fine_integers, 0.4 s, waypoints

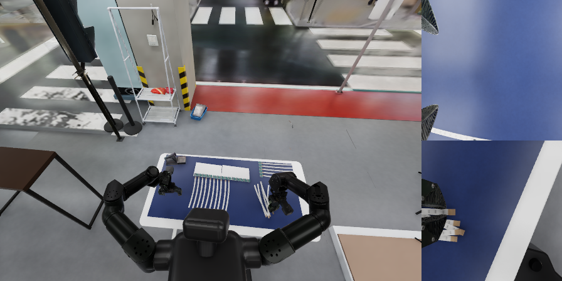R 313 -431 38, -15 -4 -99, -28 96 0, 9. L 424 258 61, 0 0 -100, -5 -100 0, 95. Camera -124 -23 1308, 65 0 -76, -2 -100 -2
31276,-43124,3816,4202,-29549,297,879,42418,25782,6106,31366,-858,28,9480

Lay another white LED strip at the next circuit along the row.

31516,-43132,5147,4208,-29621,253,364,42417,25794,6117,31364,-863,30,9480
